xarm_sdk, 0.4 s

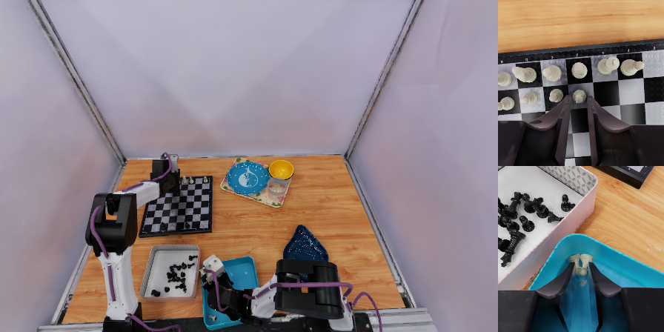R 167 97 22, 75 56 -36, 60 -80 1, 16. L 545 275 39, 73 -3 -68, -5 -100 -1, 20. Camera -108 -16 886, 67 -4 -74, -4 -100 1
right.set_servo_cartesian([167.2, 97.4, 21.8, 177.7, -68.9, 39.2])
right.set_gripper_position(156)
left.set_servo_cartesian([544.9, 274.7, 38.6, -179.2, -46.9, -3.3])
left.set_gripper_position(194)

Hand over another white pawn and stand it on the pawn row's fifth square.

right.set_servo_cartesian([166.8, 95.4, 33.4, 177.2, -68.4, 39.6])
right.set_gripper_position(112)
left.set_servo_cartesian([542.4, 274.7, 65.1, -179.3, -46.7, -3.3])
left.set_gripper_position(196)
